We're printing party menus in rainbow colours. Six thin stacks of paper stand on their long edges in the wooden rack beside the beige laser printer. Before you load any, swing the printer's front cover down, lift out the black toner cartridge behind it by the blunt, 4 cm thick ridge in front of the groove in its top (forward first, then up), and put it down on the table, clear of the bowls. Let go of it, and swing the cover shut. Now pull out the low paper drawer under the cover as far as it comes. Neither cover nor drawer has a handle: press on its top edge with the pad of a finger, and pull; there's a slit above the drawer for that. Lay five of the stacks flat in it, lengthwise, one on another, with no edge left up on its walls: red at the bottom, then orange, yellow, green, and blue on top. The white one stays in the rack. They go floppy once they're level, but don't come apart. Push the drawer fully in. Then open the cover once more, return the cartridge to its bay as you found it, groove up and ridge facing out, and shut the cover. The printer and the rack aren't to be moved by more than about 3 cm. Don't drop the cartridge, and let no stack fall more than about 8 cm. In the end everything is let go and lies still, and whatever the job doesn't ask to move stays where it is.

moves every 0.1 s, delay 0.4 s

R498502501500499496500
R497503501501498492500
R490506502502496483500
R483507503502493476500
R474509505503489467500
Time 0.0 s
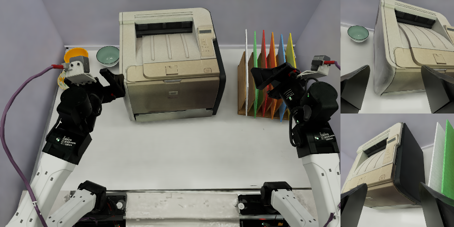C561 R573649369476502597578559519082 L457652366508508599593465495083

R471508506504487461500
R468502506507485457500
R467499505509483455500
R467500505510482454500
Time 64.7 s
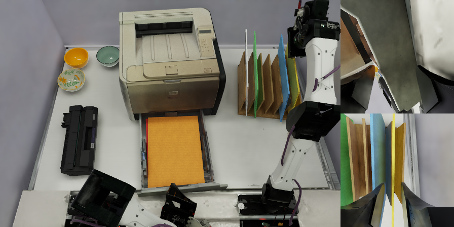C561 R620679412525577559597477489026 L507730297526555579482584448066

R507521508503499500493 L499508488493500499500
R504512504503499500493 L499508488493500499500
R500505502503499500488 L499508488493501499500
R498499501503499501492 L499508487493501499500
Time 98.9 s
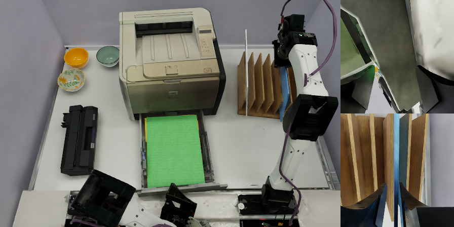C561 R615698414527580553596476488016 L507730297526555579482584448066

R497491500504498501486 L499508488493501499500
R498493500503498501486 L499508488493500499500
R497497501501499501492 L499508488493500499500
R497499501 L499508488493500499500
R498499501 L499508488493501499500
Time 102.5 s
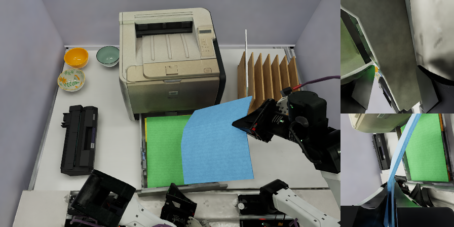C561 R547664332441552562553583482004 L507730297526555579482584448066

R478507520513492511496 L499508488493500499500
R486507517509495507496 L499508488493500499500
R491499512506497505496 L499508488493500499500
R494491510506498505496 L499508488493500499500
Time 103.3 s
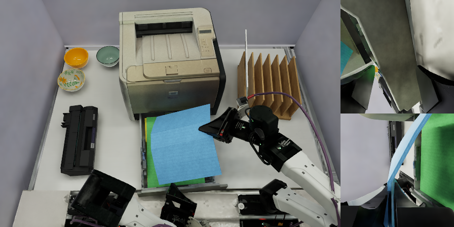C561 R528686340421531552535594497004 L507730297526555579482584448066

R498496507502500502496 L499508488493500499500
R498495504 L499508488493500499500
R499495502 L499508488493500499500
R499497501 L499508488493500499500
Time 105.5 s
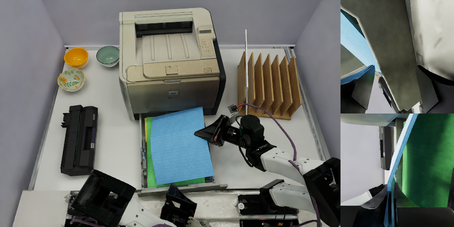C561 R527713347418525551530595501004 L507730297526555579482584448066

R493509495 L499508488493501499500
R497508497498502499496 L499508488493500499500
R500507498498502498496 L499508488493500499500
R501507499498503498496 L499508488493500499500
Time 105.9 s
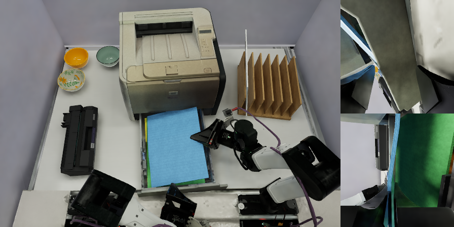C561 R524718347417525550530595503004 L507730297526555579482584448066

R501507498497503498496 L499508488493500499500
R501507499497503498496 L499508488493501499500
R502507499497502498496 L499508488493500499500
R502506499498502498496 L499508488493500499500
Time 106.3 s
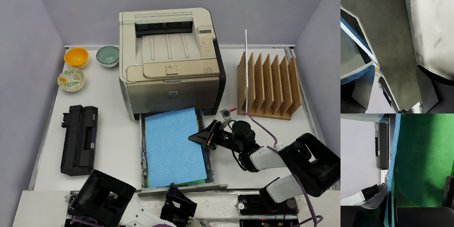C561 R522718346416524549530595504004 L507730297526555579482584448066

R502505499 L499508488493500499500
R502505498 L499508488493501499500
R501503499 L499508488493500499500
R501502499 L499508488493500499500
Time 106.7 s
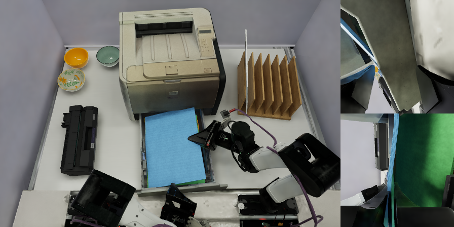C561 R522719346417525550530595503004 L507730297526555579482584448066

L499508488493500499500
L499508488493500499500
L499508488493500499500
L499508488493500499500
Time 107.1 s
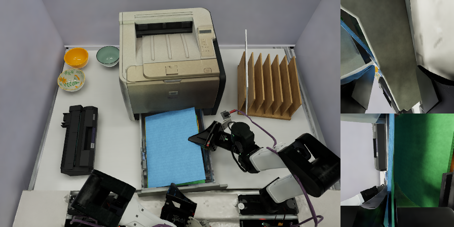C561 R522720346418526551531595501004 L507730297526555579482584448066

L499508488493501499500
R500501499500499500523 L499508488493500499500
R500501500500499500523 L499508488493500499500
R500501500500499500520 L499508488493500499500
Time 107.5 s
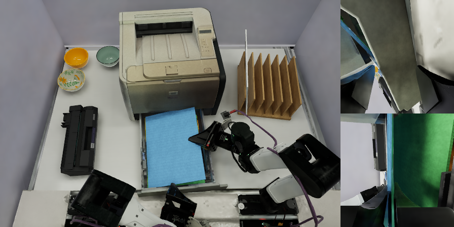C561 R522720346418526551531595501004 L507730297526555579482584448066

L499508488493500499500
L499508488493501499500
L499508488493500499500
L499508488493500499500
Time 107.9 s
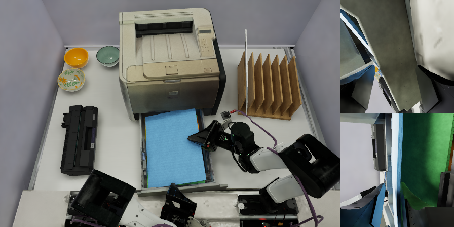C561 R522720346418527551531595501025 L507730297526555579482584448066

R501507498499499496500 L499508488493500499500
R503514496497499491500 L499508488493501499500
R507519495496499484500 L499508488493500499500
R510518496496500479500 L499508488493500499500
R513511499499501472500 L499508488493500499500
R514508501501501467500 L499508488493500499500
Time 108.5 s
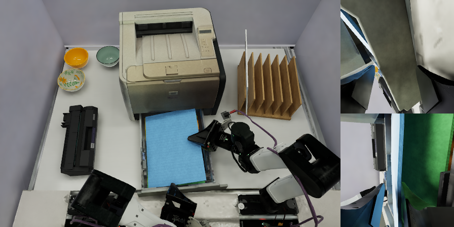C561 R523721345418528550533595500026 L507730297526555579482584448066

R517503501503500463500 L499508488493500499500
R521501501503499460500 L499508488493500499500
R523499501503499467500 L499508488493500499500
R523496501502499475500 L499508488493500499500
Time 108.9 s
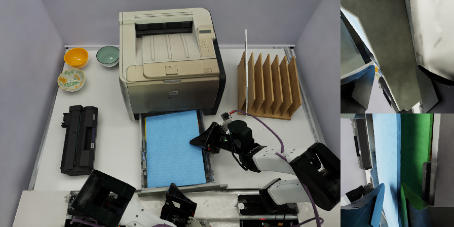C561 R525724344425545549551586500026 L507730297526555579482584448066

R530499497500500478500 L499508488493500499500
R535498495498500479500 L499508488493501499500
R541479499501499476500 L499508488493500499500
R546463503504499473500 L499508488493500499500
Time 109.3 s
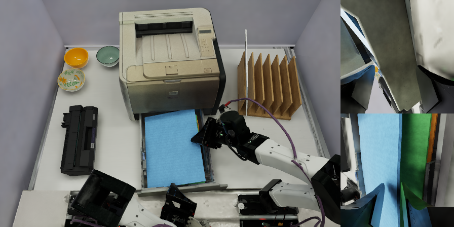C561 R528721345438560550572570505026 L507730297526555579482584448066

R534456512512491471500 L499508488493501499500
R520458516518483469500 L499508488493500499500
R509469516521476466508 L499508488493500499500
R502476516522473464508 L499508488493500499500
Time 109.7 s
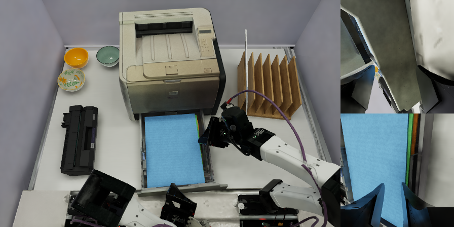C561 R535718344448570549582556508026 L507730297526555579482584448066

R498476515522471464518 L499508488493501499500
R497472518523471465513 L499508488493501499500
R497469520524471465522 L499508488493500499500
R496468519525471465514 L499508488493500499500
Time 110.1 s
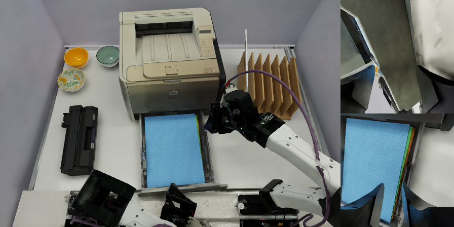C561 R537702352456570556589529534033 L507730297526555579482584448066

R495468518525471464522 L499508488493500499500
R495468519525471464513 L499508488493500499500
R493466520525471464520 L499508488493501499500
R492466520525471464512 L499508488493501499500
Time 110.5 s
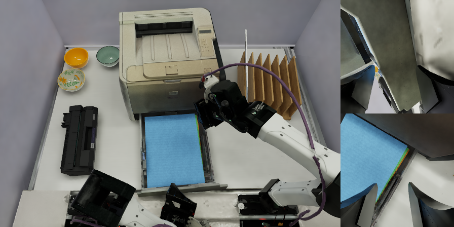C561 R532693357457569559580498560053 L507730297526555579482584448066

R490466521525471464508 L499508488493500499500
R489467523525471464500 L499508488493500499500
R488470527524472465500 L499508488493501499500
R487473529523474466500 L499508488493501499500
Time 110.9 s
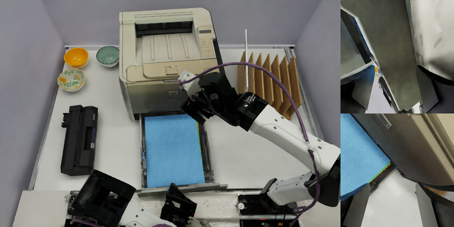C561 R527683362458566563553462576076 L507730297526555579482584448066

R489488529512480475500 L499508488493500499500
R491502527502487483500 L499508488493500499500
R498510523497494489500 L499508488493500499500
R504512520495499493500 L499508488493501499500
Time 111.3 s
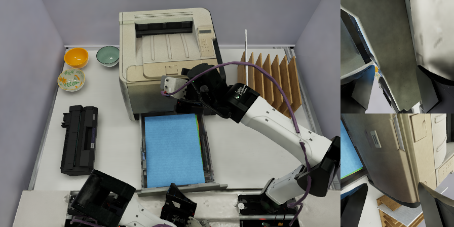C561 R520674370457562566516434573080 L507730297526555579482584448066

R506508510496500496500 L499508488493501499500
R504501503497500498500 L499508488493500499500
R504498499 L499508488493500499500
R504497499 L499508488493500499500
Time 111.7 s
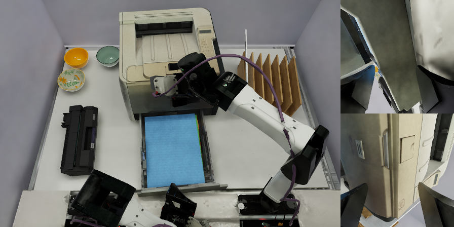C561 R516673378458565564495428569080 L507730297526555579482584448066

R504498499 L499508488493501499500
R504498499 L499508488493500499500
R504498500 L499508488493500499500
R503500500 L499508488493501499500
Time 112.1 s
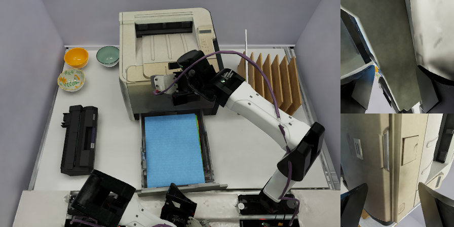C561 R516675380459567562493430571080 L507730297526555579482584448066

R503502501 L499508488493500499500
R501503501 L499508488493500499500
L499508488493500499500
L499508488493501499500
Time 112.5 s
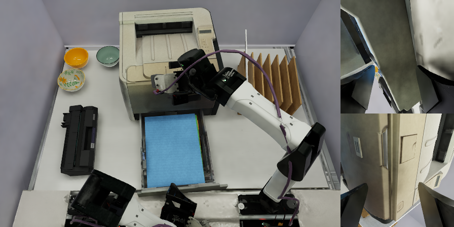C561 R516674380459567562492430571080 L507730297526555579482584448066

L499508488493501499500
L499508488493500499500
L499508488493500499500
L499508488493500499500
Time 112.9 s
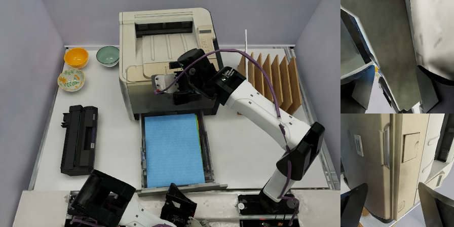C561 R517675380460568561492431572080 L507730297526555579482584448066

L499508488493501499500
L499508488493501499500
L499508488493500499500
L499508488493500499500
L499508488493500499500
L499508488493501499500
L499508488493501499500
L499508488493500499500
L498500491497501500500
L497493495500502501500
L496485495502501501500
L497478495504501500500
L502480485503501498500
L506484477503502497500
L506490483504502497486
L504496492504501498486
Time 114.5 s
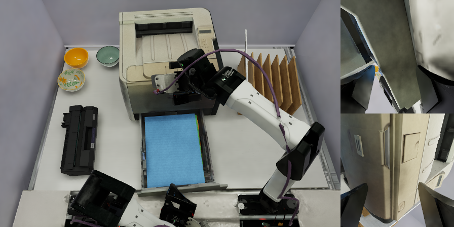C561 R517675380460568561492431572080 L507730296526555579480583448065

L501498505505500499476
L502498508505501499485
L504500510505502499475
L505502511505502499485
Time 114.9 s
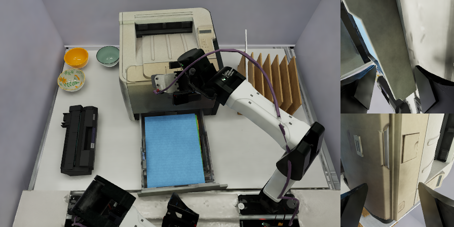C561 R517675380460568561492431572080 L509729288529557577481582447056

L504501520506502500487
L501499528507502501500
L501495535507503501500
L503490537507503499500
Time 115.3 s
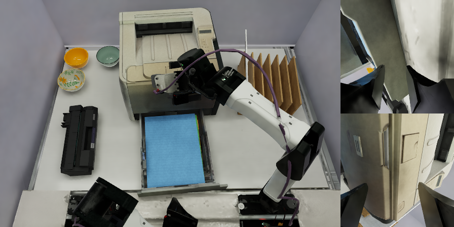C561 R517675380460568561492431572080 L510730287530557577482582446029

L506484548508502497500
L508481559509500495500
L504480573512498496500
L501479580514496497500
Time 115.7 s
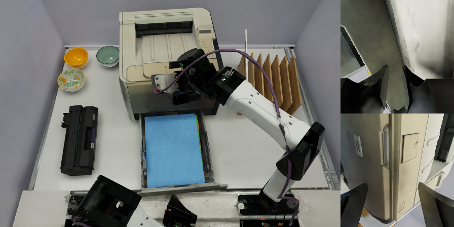C561 R517675380460568561492431572080 L509734293527558577480582446021

L500478579515496498500
L499477577515496498500
L499477576515495498500
L498476575515495497500
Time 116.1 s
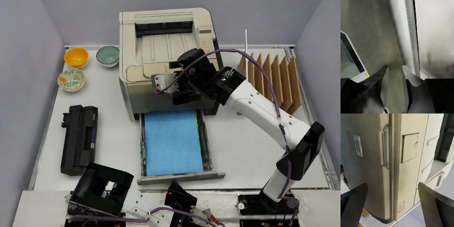C561 R517675380460568561492431572080 L510735307527559576484581443020

L497476574514494498500
L495478573513494498500
L493481572513493499500
L491486572512492500500
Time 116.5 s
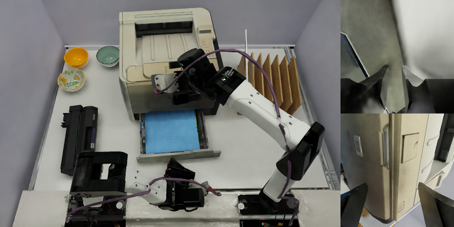C561 R517675380460568561492431572080 L508735329521555581487584447020

L490487565511492501500
L490486560510492500500
L495481548509493498500
L497480540509493498500
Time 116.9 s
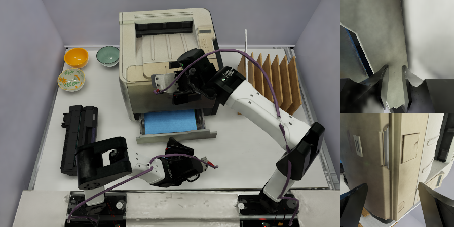C561 R517675380460568561492431572080 L507733349516550585492587451020

L497480534509494498500
L497480532509494498500
L496480530509494497500
L495480528508493497500
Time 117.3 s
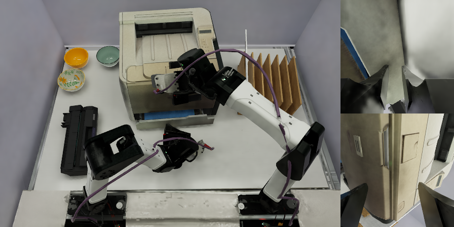C561 R517675380460568561492431572080 L503735366509547588493588453020

L496480522508494497500
L496480517507495497500
L496481513507496498500
L497481513507496498500
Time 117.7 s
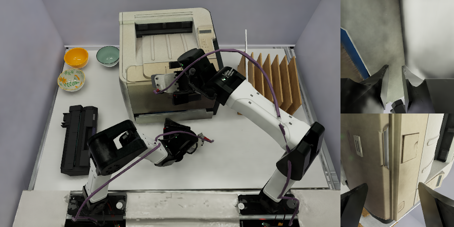C561 R517675380460568561492431572080 L503735371507546589494589455020

L497481513507496498500
L497481513507496498500
L497481513507496497500
L497481513507496497500
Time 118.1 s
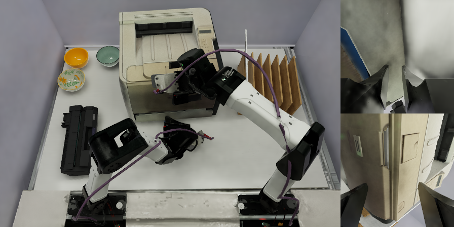C561 R517675380460568561492431572080 L503735372506546589495589455020

L496482507506496498500
L494482501505496499500
L494481486502497499509
L493480471500497499509
L473477462497489492509
L451478457495481486500
L425483463491472481510
L412486470489466479509
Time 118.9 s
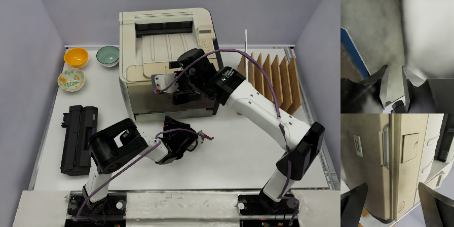C561 R517675380460568561492431572080 L503734372506546589494589454025

L408489474488463478518
L408493474486462477513
R499504501 L413497469485464478520
R498508504498500501500 L417499466484465478512
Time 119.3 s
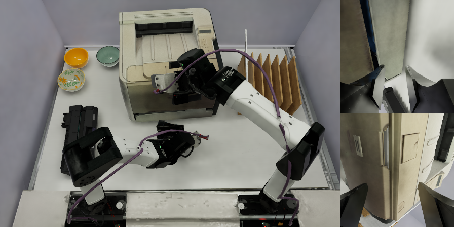C561 R517675380460568561492431572080 L494726362504550586515585450035

R499516506 L421500462485466478520
R500524508496501500500 L425500459485466478512
R502532505495501498500 L432500461485466478511
R503537500493500496500 L438499464485466477500
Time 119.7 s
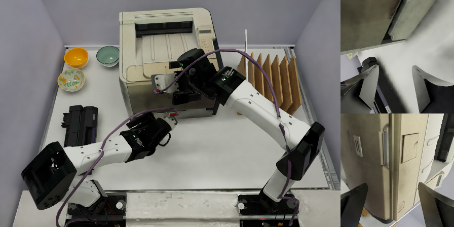C561 R517675380460568562492431572080 L470718358489559580555571455057

R505542496491500494500 L448496482485465479500
R508542494489500492500 L458490500487466480500
R510544489486500491500 L469498510488473486500
R512549483482500490500 L475511512488480491500
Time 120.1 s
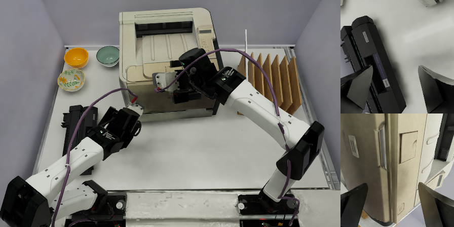C561 R517676382460568562494431572080 L447715351479570568583549475074

R514556478480499488500 L484521500490489495500
R515562473477499486500 L489516494494494498500
R515563469479498486500 L494506495499497500500
R514564464480498486500 L496504496
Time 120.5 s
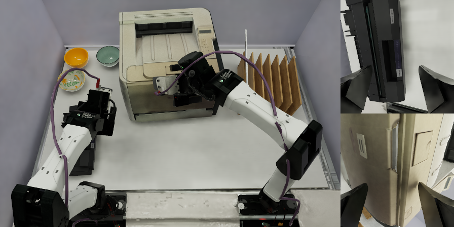C561 R518680381462570560492433573080 L432713353471581551595532503075

R513561463490498487500 L496504496
R515558463498499487500 L496504495
R517559455506499486500 L496504495
R518559450511499485500 L496504494
